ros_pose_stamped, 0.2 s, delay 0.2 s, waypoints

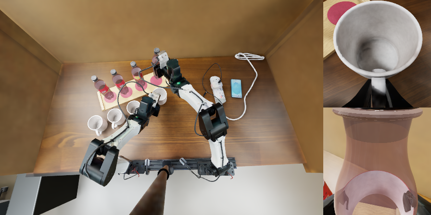R 584 84 220, 80 55 -23, 57 -82 -1, 59. L 369 92 94, 67 -29 -68, -37 -93 3, 13. Camera 56 25 879, 34 4 -94, 1 -100 -4
right_pose: {position: {x: 0.5843, y: 0.0839, z: 0.2195}, orientation: {x: -0.750, y: -0.231, z: -0.591, w: 0.186}}
right_gripper: {position: 0.0586}
left_pose: {position: {x: 0.3687, y: 0.0921, z: 0.0935}, orientation: {x: 0.902, y: -0.168, z: 0.388, w: 0.089}}
left_gripper: {position: 0.0134}

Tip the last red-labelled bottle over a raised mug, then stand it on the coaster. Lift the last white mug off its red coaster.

right_pose: {position: {x: 0.5929, y: 0.0959, z: 0.1932}, orientation: {x: -0.757, y: -0.213, z: -0.595, w: 0.167}}
right_gripper: {position: 0.0176}
left_pose: {position: {x: 0.3577, y: 0.0973, z: 0.0744}, orientation: {x: 0.910, y: -0.162, z: 0.374, w: 0.073}}
left_gripper: {position: 0.0000}
